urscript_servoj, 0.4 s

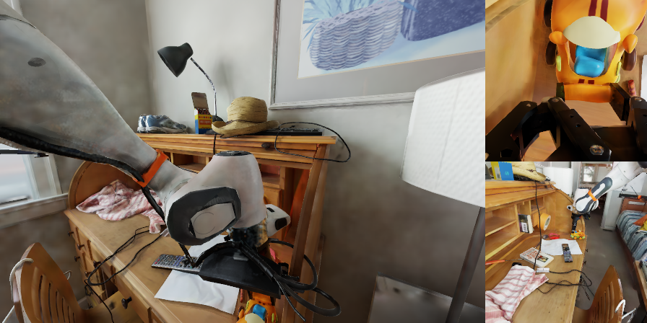R joints -57 48 22 -92 -28 147 -39, 580 -453 61, 15 -12 -98, -28 95 -16, 50. Camera 318 -598 435, 77 61 -19, 62 -79 1
servoj([-1.0015, 0.8418, 0.3890, -1.6096, -0.4801, 2.5661, -0.6857])
rq_move(110)

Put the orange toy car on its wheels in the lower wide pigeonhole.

servoj([-0.9427, 0.8122, 0.3303, -1.6292, -0.4769, 2.5652, -0.4411])
rq_move(227)
